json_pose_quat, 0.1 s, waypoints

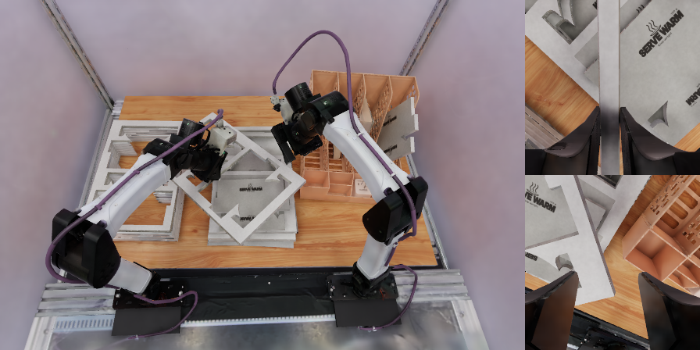R 327 -115 222, 31 23 -92, 49 -87 -6, 56. L 308 114 164, 38 -45 -81, -71 -70 6, 13. Camera -139 5 936, 49 -3 -87, -4 -100 2
{"right": {"position": [0.327, -0.115, 0.222], "rotation": [0.076, -0.951, -0.242, -0.180], "gripper": 0.056}, "left": {"position": [0.308, 0.114, 0.164], "rotation": [0.147, 0.881, -0.356, 0.273], "gripper": 0.013}}

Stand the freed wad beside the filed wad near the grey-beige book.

{"right": {"position": [0.317, -0.111, 0.225], "rotation": [0.104, -0.918, -0.334, -0.188], "gripper": 0.057}, "left": {"position": [0.329, 0.143, 0.169], "rotation": [0.078, 0.919, -0.215, 0.321], "gripper": 0.000}}
